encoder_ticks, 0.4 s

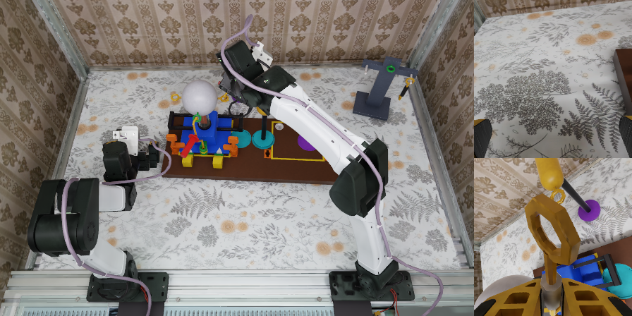R joints 42 119 123 -48 18 63, 450 27 261, 71 21 -67, -27 -80 -54, 10. L joints 2 90 22 43 -3 5, 385 327 76, 90 9 -43, 5 -99 -10, 93. Camera -171 2 959, 50 3 -87, 0 -100 -3
2527,3405,3447,1503,2257,2770,10,2075,3069,2298,2533,2011,2109,93

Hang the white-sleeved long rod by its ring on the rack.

2538,3397,3443,1527,2279,2657,0,2075,3069,2298,2533,2011,2109,93
